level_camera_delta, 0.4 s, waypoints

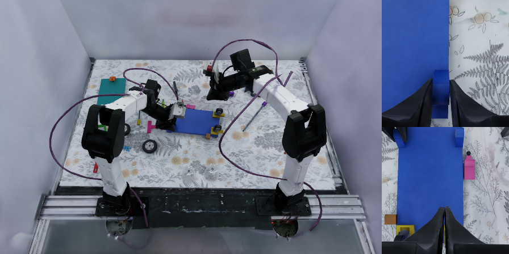R 64 757 582, -82 56 12, 14 0 99, 0. L -80 883 516, 70 70 -9, -14 1 -99, 14. Camera 937, -1 86 50, 100 1 0

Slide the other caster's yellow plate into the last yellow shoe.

R461531538495501469500 L500500500500500500486
